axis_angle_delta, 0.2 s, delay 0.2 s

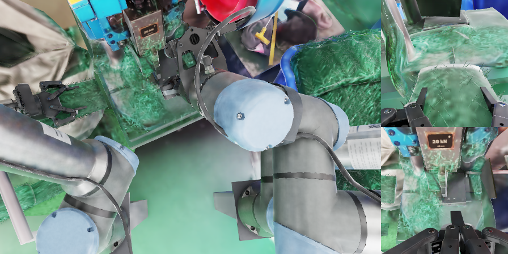R 314 -19 293, 58 21 -79, 34 -94 0, 0. L 383 290 41, 34 -83 -45, -94 -30 -16, 63. Camera 67 9 791, 25 -7 -97, -10 -99 5

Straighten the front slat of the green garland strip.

right position: 0.0 0.0 0.0; rotation: 0.51 -0.75 0.42 0.1; gripper: 0.0
left position: 0.0 -0.2 0.1; rotation: -0.94 -0.30 -0.15 8.4; gripper: 2.3
